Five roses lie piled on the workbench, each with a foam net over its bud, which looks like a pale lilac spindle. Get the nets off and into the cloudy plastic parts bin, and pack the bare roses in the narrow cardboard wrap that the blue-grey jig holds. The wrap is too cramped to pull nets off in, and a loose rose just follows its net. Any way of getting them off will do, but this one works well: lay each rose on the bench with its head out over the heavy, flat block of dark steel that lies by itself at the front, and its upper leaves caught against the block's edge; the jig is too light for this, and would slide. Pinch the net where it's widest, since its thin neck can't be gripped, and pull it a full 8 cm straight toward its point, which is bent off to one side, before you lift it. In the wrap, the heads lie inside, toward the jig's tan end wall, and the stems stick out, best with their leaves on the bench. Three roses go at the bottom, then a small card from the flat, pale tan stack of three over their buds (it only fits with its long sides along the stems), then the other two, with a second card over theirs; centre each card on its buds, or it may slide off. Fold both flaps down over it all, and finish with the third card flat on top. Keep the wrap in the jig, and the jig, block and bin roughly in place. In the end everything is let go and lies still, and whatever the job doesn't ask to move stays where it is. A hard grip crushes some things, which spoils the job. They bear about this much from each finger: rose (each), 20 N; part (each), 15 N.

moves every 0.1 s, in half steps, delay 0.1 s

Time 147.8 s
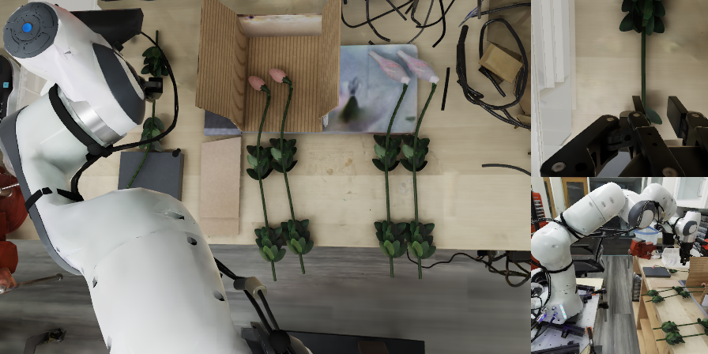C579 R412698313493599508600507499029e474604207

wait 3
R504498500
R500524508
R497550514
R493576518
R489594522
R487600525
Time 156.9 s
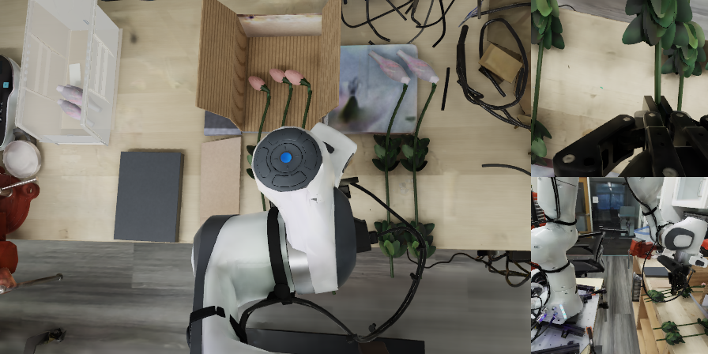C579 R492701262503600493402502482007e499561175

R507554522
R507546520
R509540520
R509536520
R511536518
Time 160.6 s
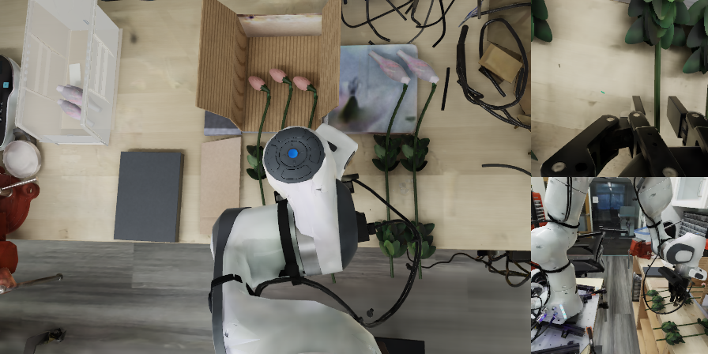C579 R494712265505600492401504483029e499567184

R429402517506506504500
R383430521510512506500
R343468525512516507500
R327494528512518509500
R327510533512520509540
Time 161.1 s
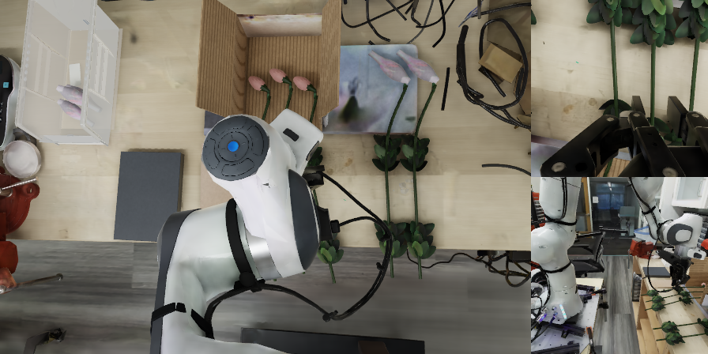C579 R478697268506600498401505488029e494562177

R334520543515520511540
R354534546513518511540
R370544550512516509540
R414566546508512508539
R448582542506508506530
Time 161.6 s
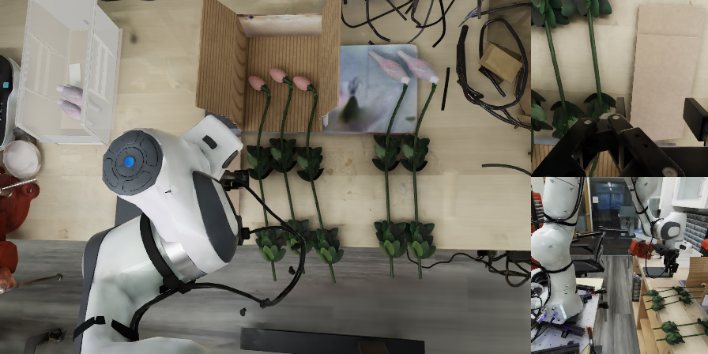C579 R448699272502600505400502499067e486565181

R480590539504504504521
R496590536504502502512
R499566532
R497544528
R493524524
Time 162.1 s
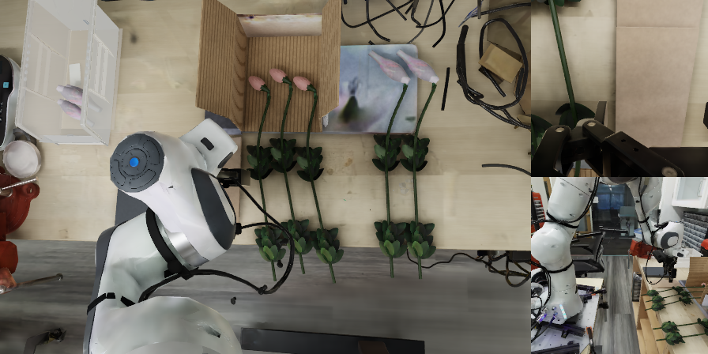C579 R446710274501600505400501501088e483571187

R493514522
R493510518
R495512516
R497514514
R498512510
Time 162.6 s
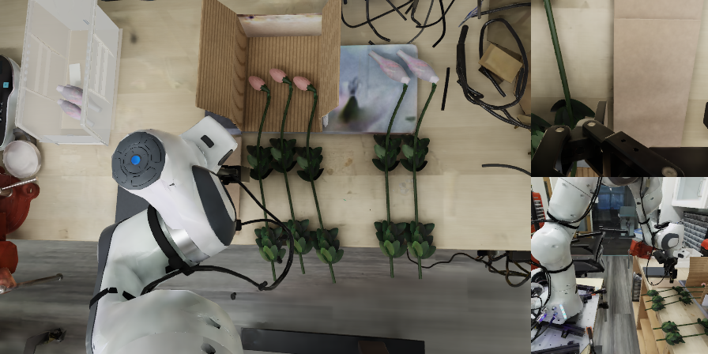C579 R446711276501600506400501501088e483572188

R498508506
R498504502
hold
hold
R500496498
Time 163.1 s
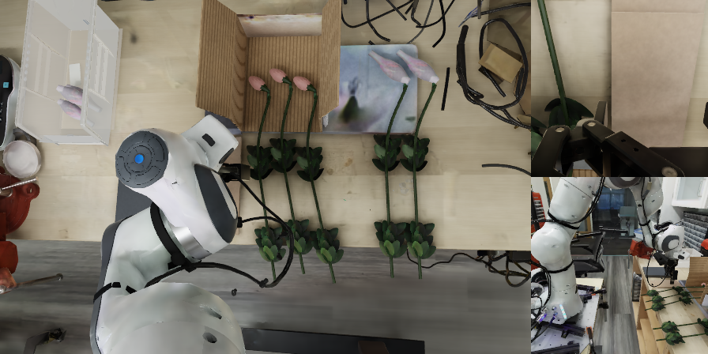C579 R445713277500600507400500501088e482574190

R502496498
R502496498
R502496498
R502496498
R502496498
R502496498
R502496498
R502496498
R502496498
R502498498
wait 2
R502500496
R502510496
R500518496
R500520496
R500524498
R498528500
R496526502
R494530502
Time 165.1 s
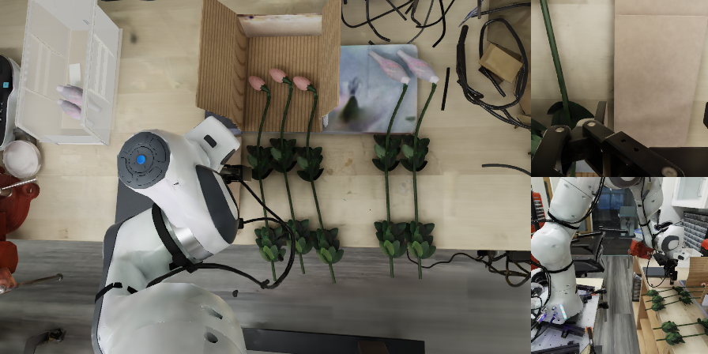C579 R446714276501600506400501501088e482574190

R494532504
R494528506
R494530506
R494532508
R494528508
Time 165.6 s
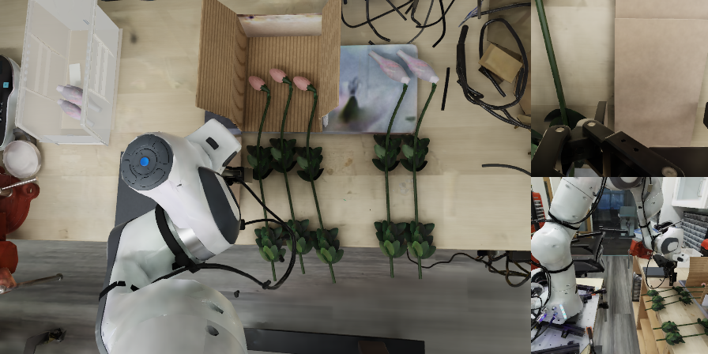C579 R446717276501600506400501501088e482575191

R494524508
R492520508
R492516508
R492516510
R494514508
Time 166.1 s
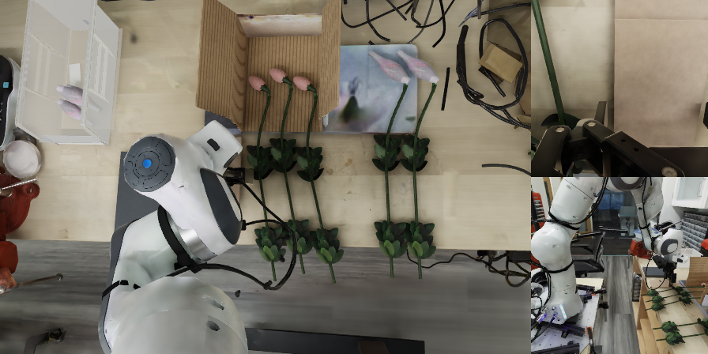C579 R446718276501600506400501501088e481576192

R496510508
R498506506
R498502506
hold
hold
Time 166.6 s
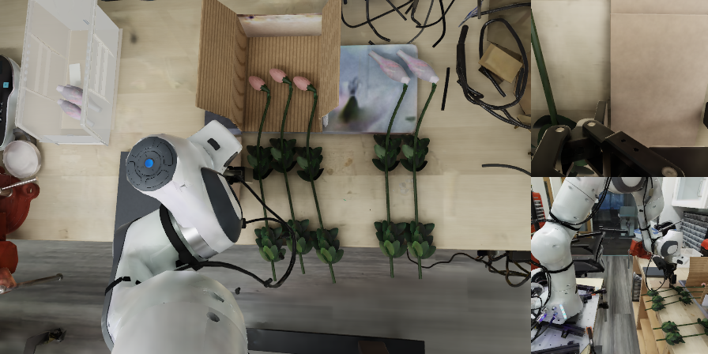C579 R445720277500600507400500501088e481577193

hold
hold
R502498496
R502498496
R502498496
R502498496
R502498496
R502498496
R502498496
R502498496
R502498496
R502498496
R502498496
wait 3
R500496498
R500496498
R500496498
R500496498
hold
hold
R500498500500500500489
R500500500500500500489
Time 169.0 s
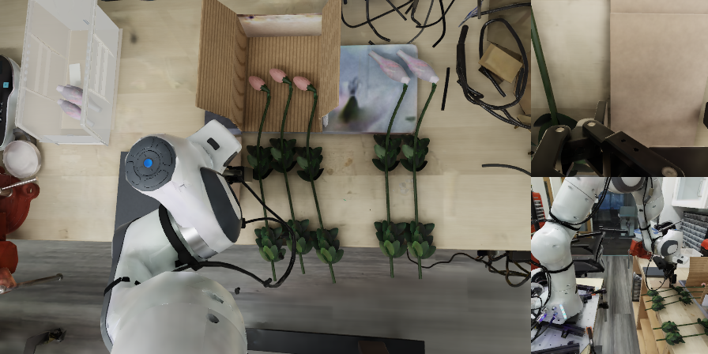C579 R445720277500600507400500501087e481577193

R500500500500500500491
hold
R498506498
R498506500
R498504502
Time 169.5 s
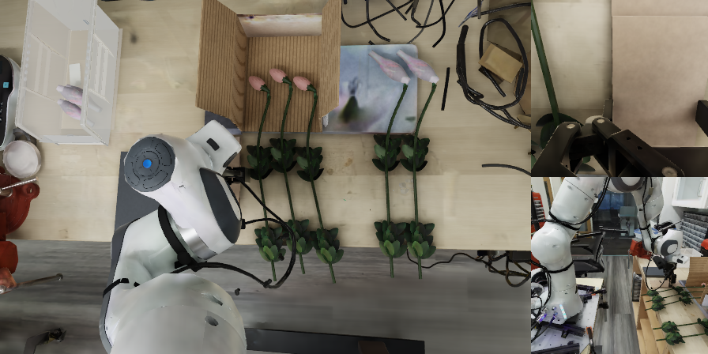C579 R445719277501600507400501501077e481576192

R498504502
R498504502
R498504502
R498504502
R498498502
R498492502
R500464502
R500434502
R500436502
R500446498
R498466494
R498482490
R497490488
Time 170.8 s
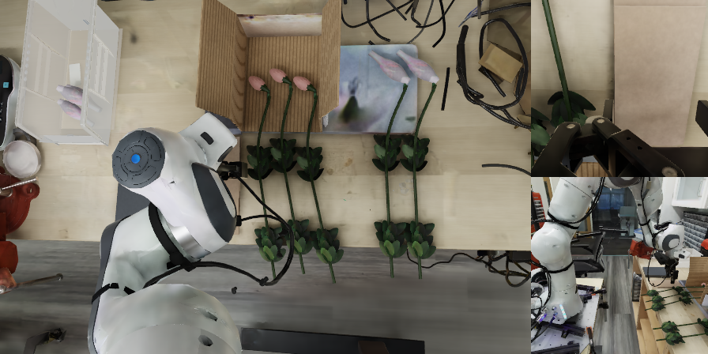C579 R446712278501600508400501501077e482574189

R498490490
R498490494
R500492498
R502494500
hold
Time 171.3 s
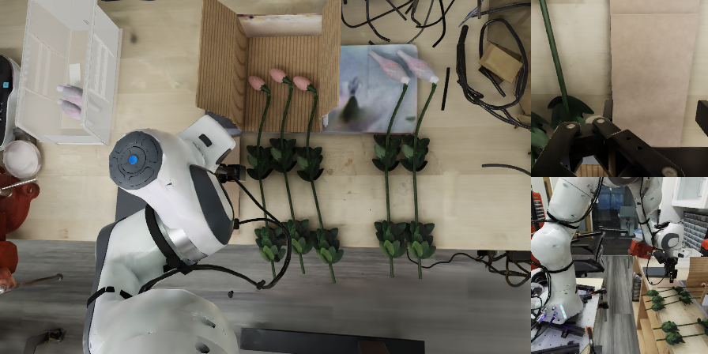C579 R445711277501600507400501502077e482573188

hold
hold
hold
hold
hold
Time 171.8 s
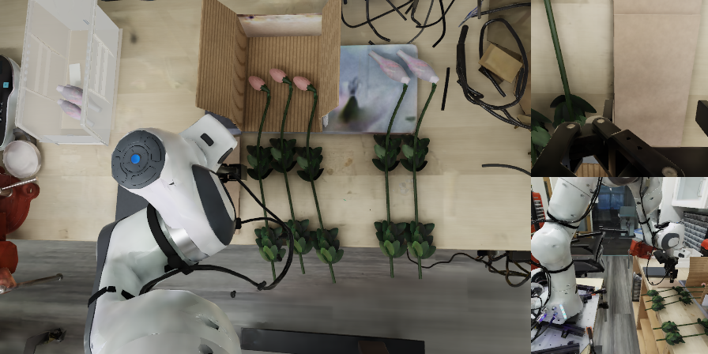C579 R446711277500600507400500501077e482572188

hold
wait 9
R498512502500500500511
R498522502500498500511
R498530502500498500510
R496536504
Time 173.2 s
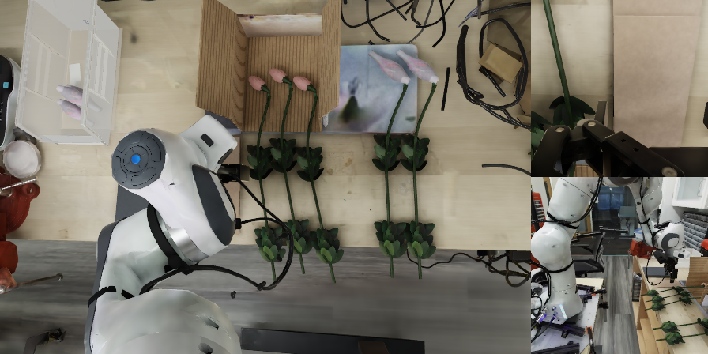C579 R446712276501600506400501501088e482573189

R496530508
R495528512
R495526514
R495520516
R495520516
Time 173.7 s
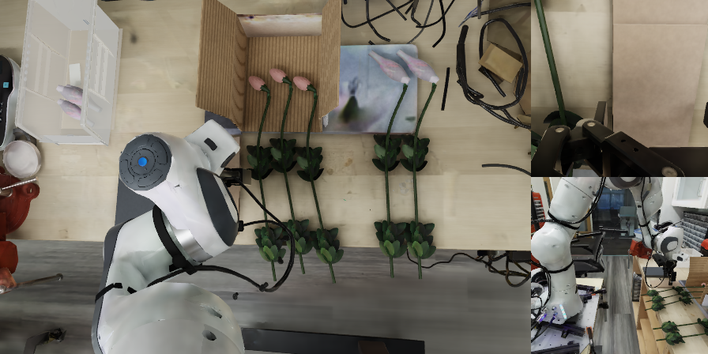C579 R445716275500600505400500501088e482574190

R497522516
R497524516
R497526518
R497522518
R499516518
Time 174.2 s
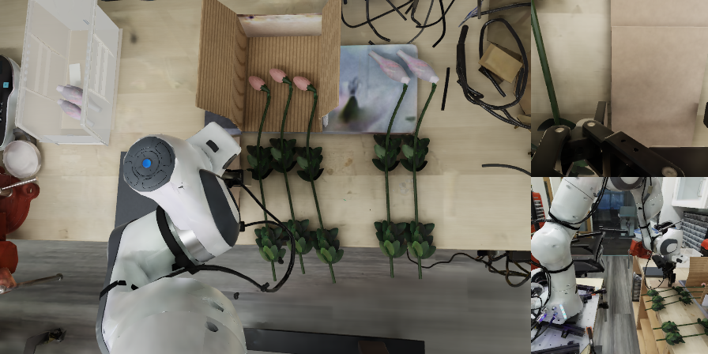C579 R445718275500600505400500501088e482576191

R499512518
R499508518
R499508518
R499508518
R499508514
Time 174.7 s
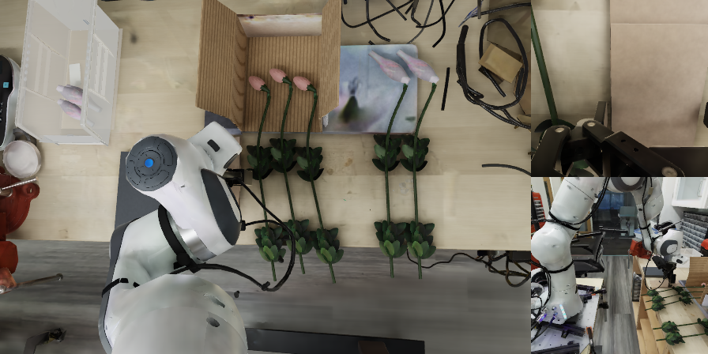C579 R445719275500600505400500501088e481577192

R498506510
R498504506
hold
hold
hold
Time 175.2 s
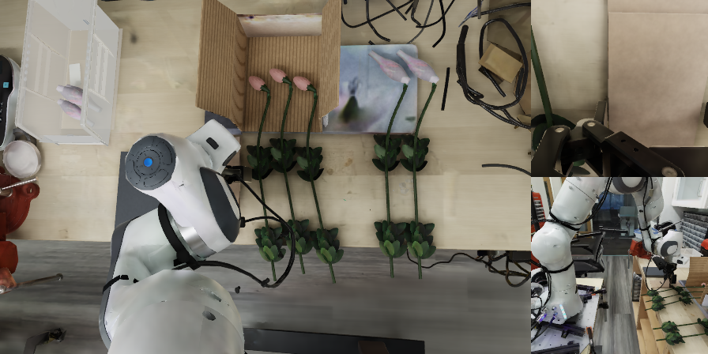C579 R445720277500600507400500500088e480578193

hold
hold
hold
hold
hold
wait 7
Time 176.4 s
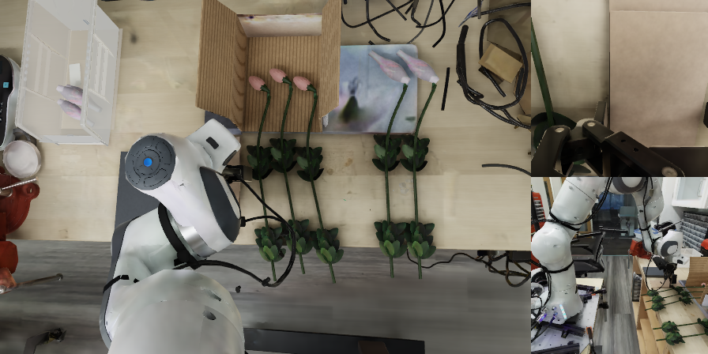C579 R445720277500600507400500500088e480578193

hold
R500498496500500500489
R500498496500500500489
R500498496500500500491
hold
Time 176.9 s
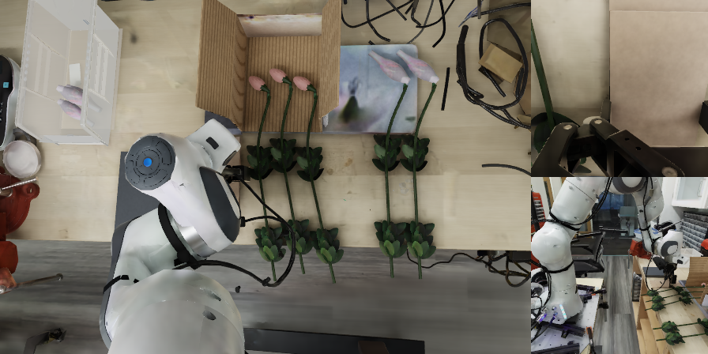C579 R445720277500600507400500500080e480578193

hold
hold
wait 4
R500492500
R500486500
R500458502
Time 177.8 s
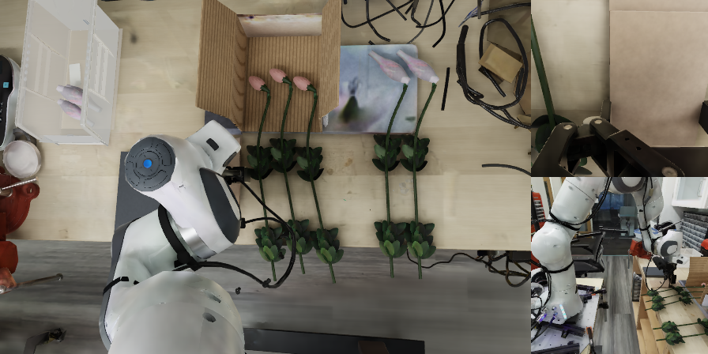C579 R445720277501600507400501500080e480577192

R500432500
R500440498
R502456494
R504478492
R504496490
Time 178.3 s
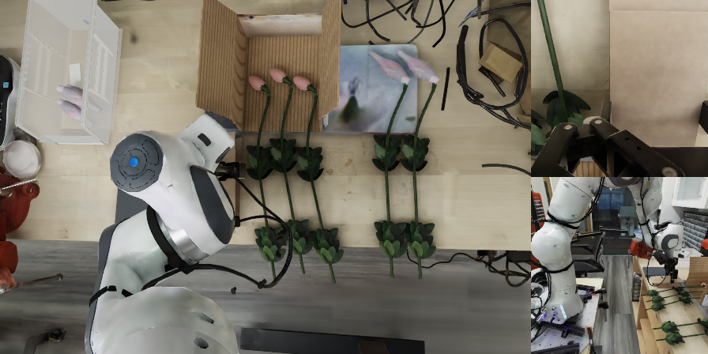C579 R445711278501600509400501500080e481573189

R504502492
R502502496
hold
hold
R496498504
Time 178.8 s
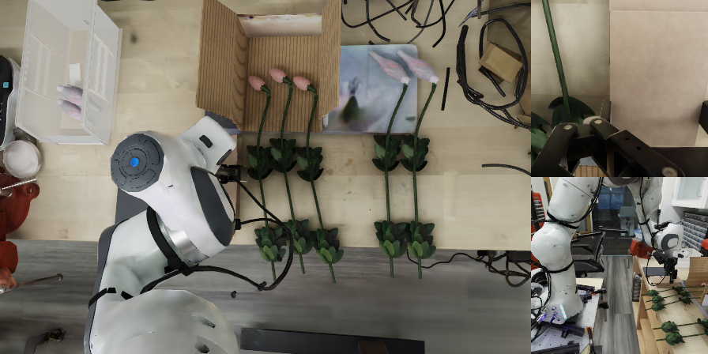C579 R445712276501600507400501501080e482573188

R496498504
R498498504
R498498506
R500500504
hold
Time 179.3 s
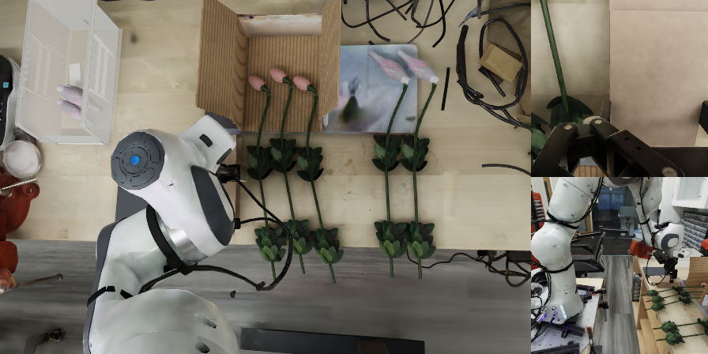C579 R445711277500600507400500500080e482573188

hold
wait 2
R500514502
R500526502
R500526502
R500532504
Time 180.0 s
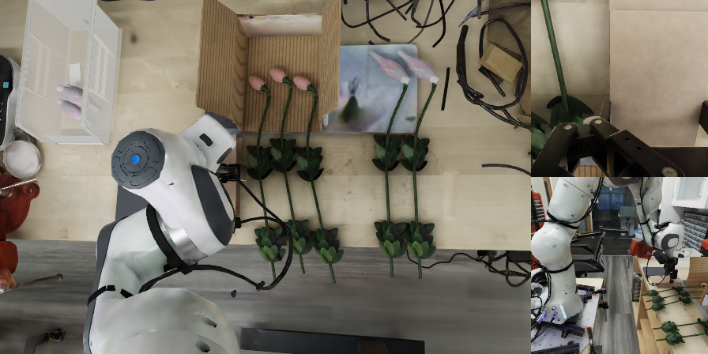C579 R445712276501600506400501500080e482573189

R498532506
R498532510
R497526512
R497526514
R497526514
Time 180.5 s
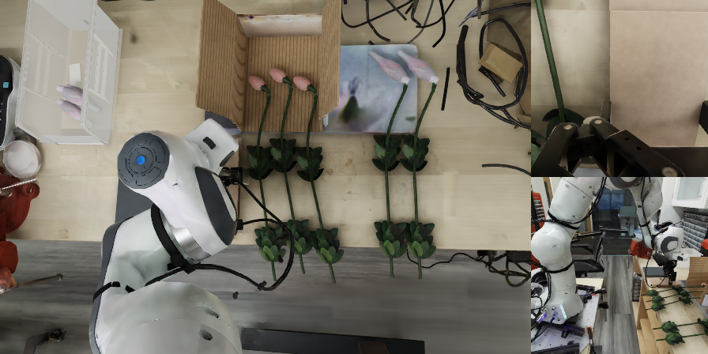C579 R445716275501600505400501500080e481575190

R499526514
R499528514
R499524516
R499520516
R499514516
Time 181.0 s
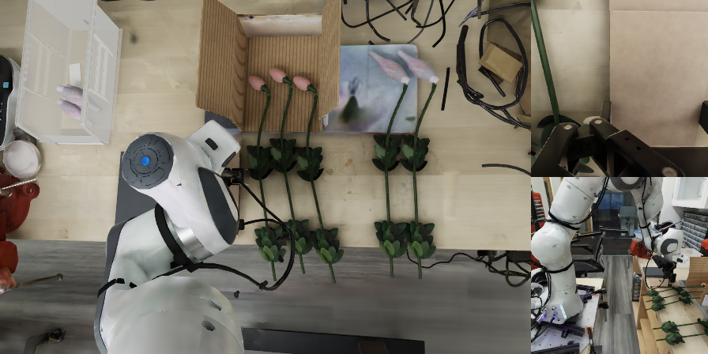C579 R445718275500600504400500500080e481576192

R499512514
R499510514
R498510510
R498508506
R498504504
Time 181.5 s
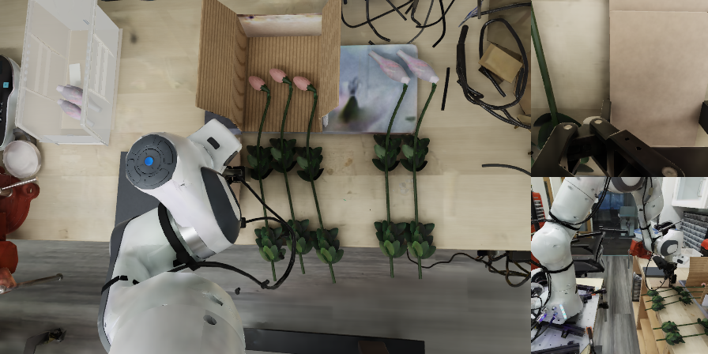C579 R445719277500600506400500500080e481577192

hold
hold
hold
hold
hold
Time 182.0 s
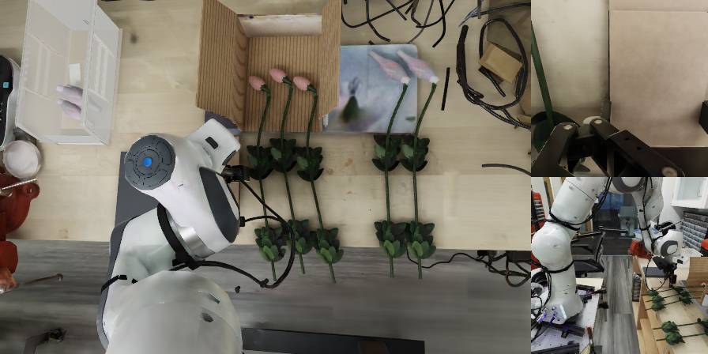C579 R445720277500600507400500500080e480578193

hold
hold
hold
hold
hold
hold
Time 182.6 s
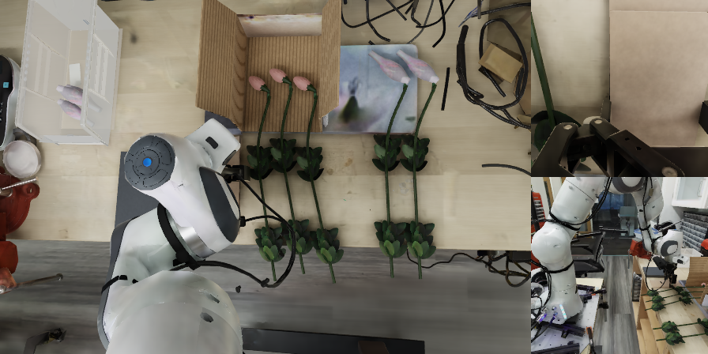C579 R445720277500600507400500500080e480578193

hold
hold
hold
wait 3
R500500498500500500508
R500500498500500500508
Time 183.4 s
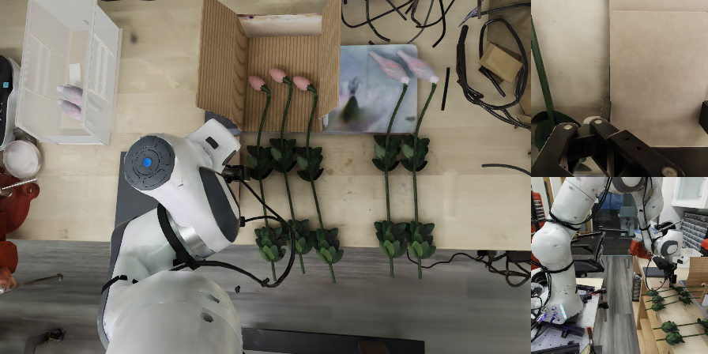C579 R445720277500600507400500500080e480578193

R500500498500500500508
hold
hold
hold
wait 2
R500500498500500502489
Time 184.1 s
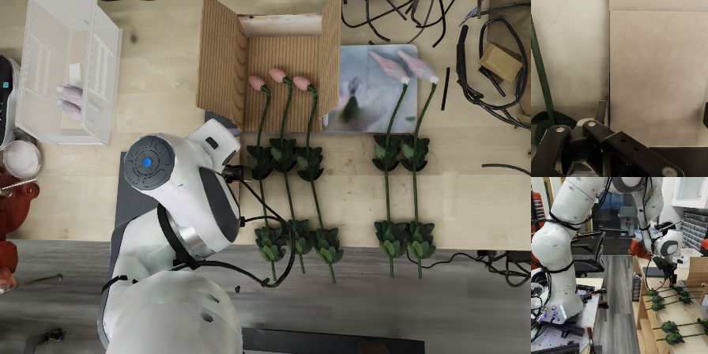C579 R445720277501600507400500500088e480578193

R500500498500500502489
R500500498500500502491
hold
hold
hold
hold
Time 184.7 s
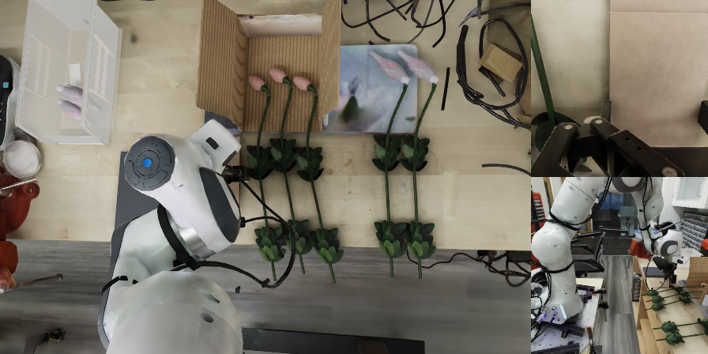C579 R445720277500600507400500500080e480578193

hold
hold
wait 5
R500494498
R500488498
R500460500
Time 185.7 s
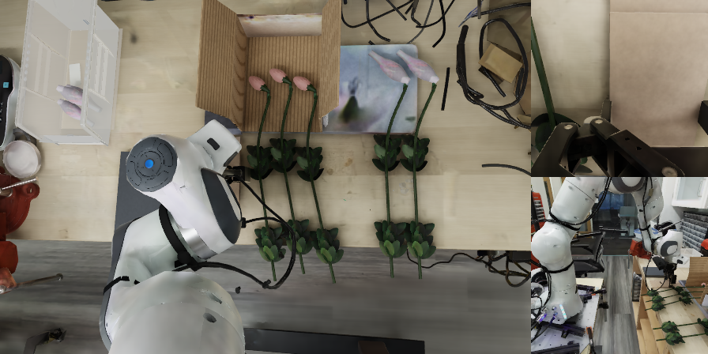C579 R445720277500600507400500500080e481577192

R500430500
R500436500
R502450496
R502474492
R502490492
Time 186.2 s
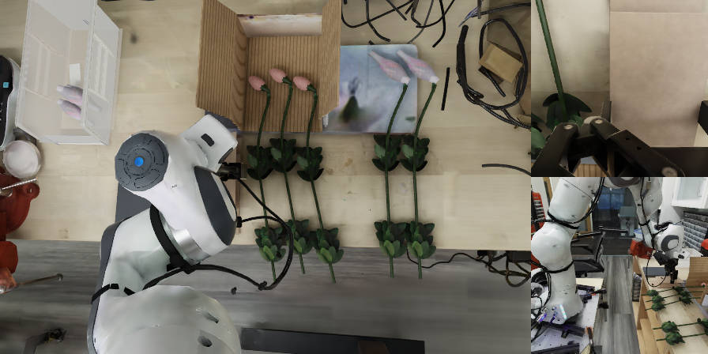C579 R445712278499600509400499501080e482573189

R502498494
R500498498
R500496500
R500494502
R498494504
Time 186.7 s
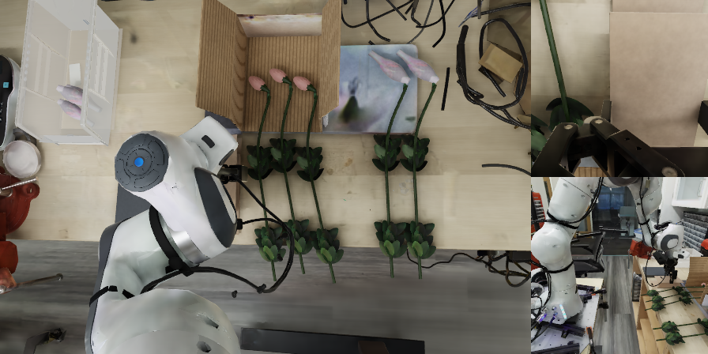C579 R445712276500600507400500500080e482573188

R498496506
R498498506
R498500504
hold
hold
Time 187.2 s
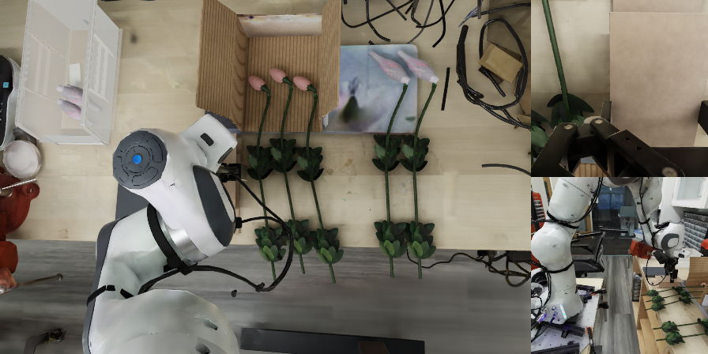C579 R445711277500600507400500500080e482572188

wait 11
R504482494
R509460486
R524444461
R539428436
R566412407504500500500
R587400384504500502500
R610380397506504502500
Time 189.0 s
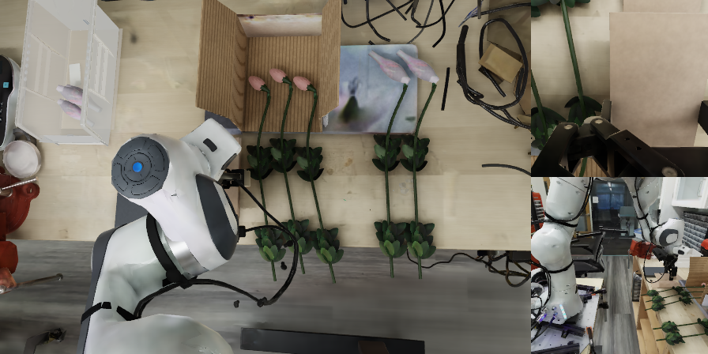C579 R449703272499600507400499501080e484566181

R625366419510506502500
R625360471510510502500
R619364511510510500500
R595380560508510500500
R572398597504508500500
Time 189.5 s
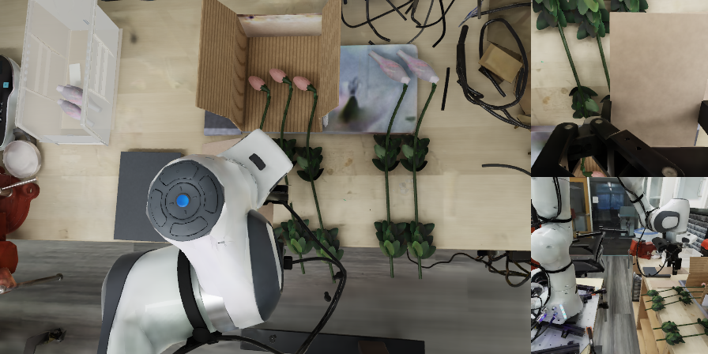C579 R469681268498599512400498505080e492555163

R540424632
R519448657498502498500
R506482678494498498500
R502510690492496496500
R508542692490494496500
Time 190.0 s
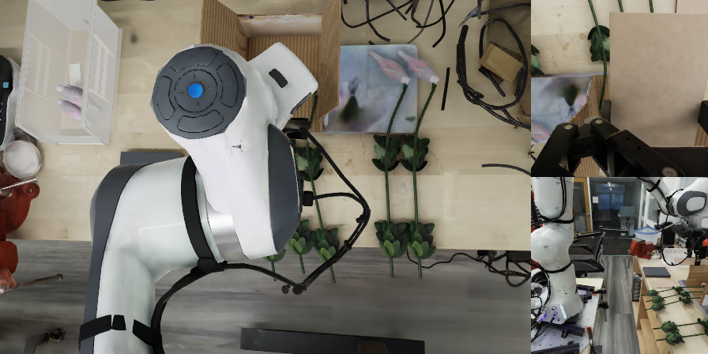C579 R475665290498599512400497508080e493559171

R516564689492494494500
R519590659494496494500
R520608629496496494500
R518610589498498494500
R517604561500498494500
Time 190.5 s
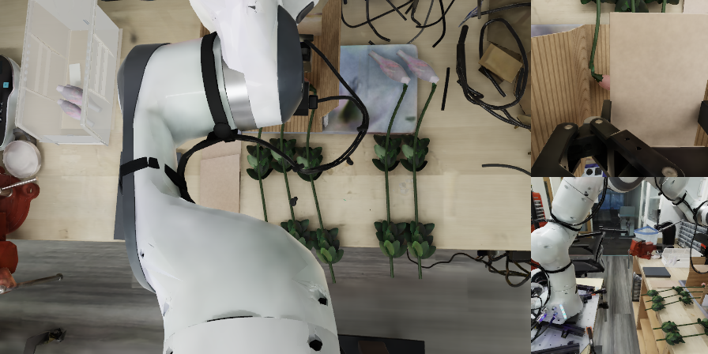C579 R476681317497600506400497505080e492580196

R514588541502498494500
R513576531504498494500
R513566527506500494500
R513562523506500494500
R513560521506500492500
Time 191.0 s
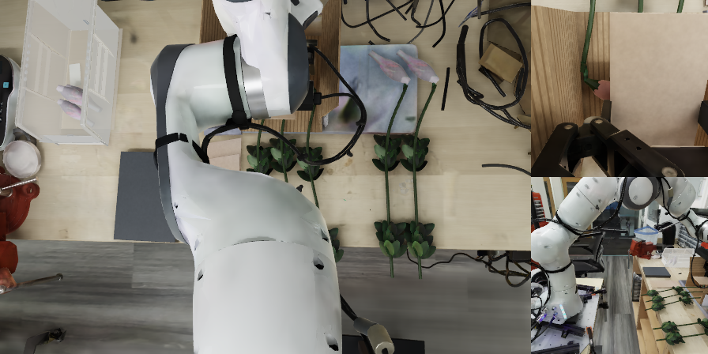C579 R476697319497600504400497505080e492591204

R513558521506498492500
R511540522508498492500
R511522522508498492500
R511506520508498492500
R511496518508498492500
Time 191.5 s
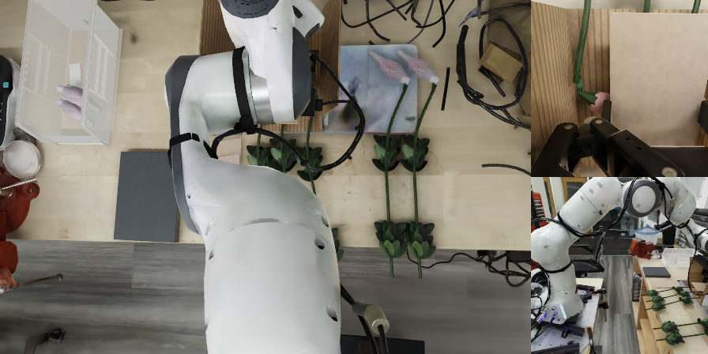C579 R476705320497600504400497505080e492595206

R511496518508498492500
R513496515506498492500
R511498512506498492500
R506500508504500494500
R504502504
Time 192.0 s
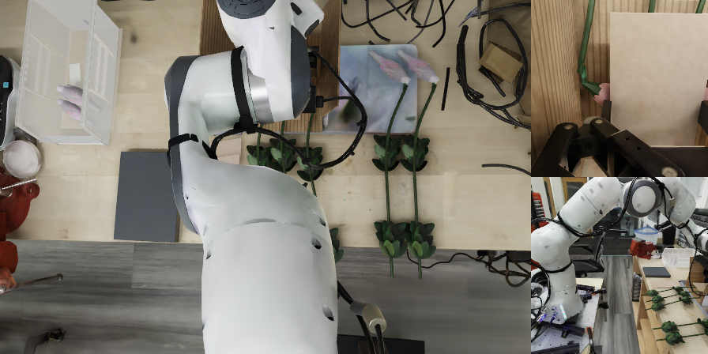C579 R477704322499600506400499504080e491595206

hold
hold
hold
hold
hold
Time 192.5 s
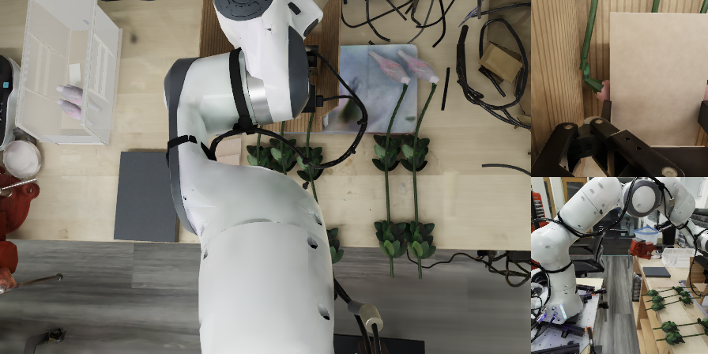C579 R478705322501600507400501504080e491596206

hold
R496500502
R494500504
R494500504
R496500504
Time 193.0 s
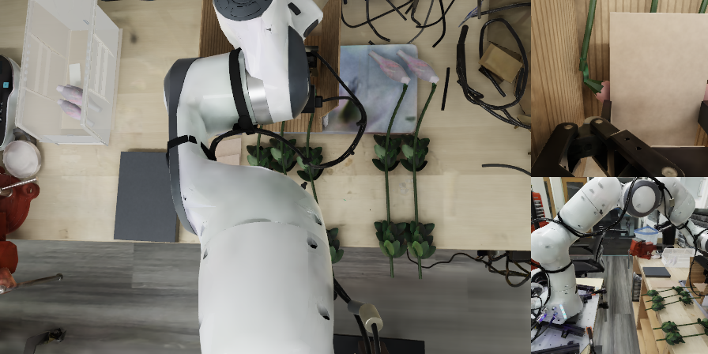C579 R478705322501600507400501505080e491596207

R496500504
R498500504
hold
hold
hold
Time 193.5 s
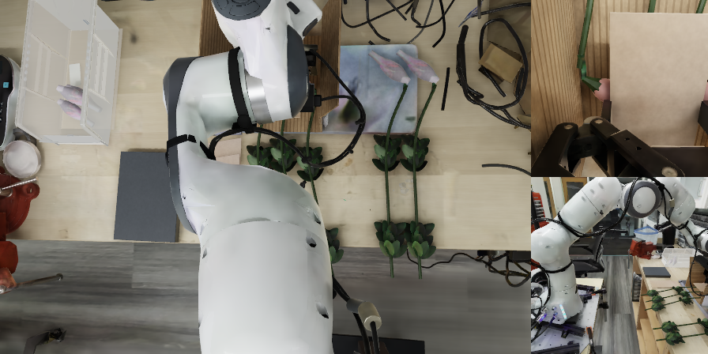C579 R477705323501600508400500505080e490596207

hold
R498498496
R500498496
R500498496
R500498496
hold
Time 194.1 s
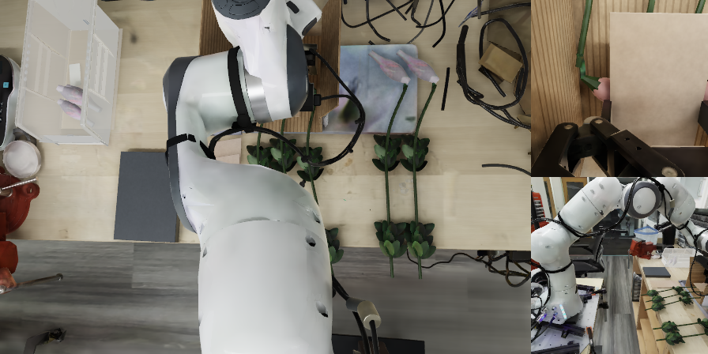C579 R477705323501600507400500504080e490597207

hold
hold
R500498498500500502506
R500498498500500502506
R500498498500500502506
hold
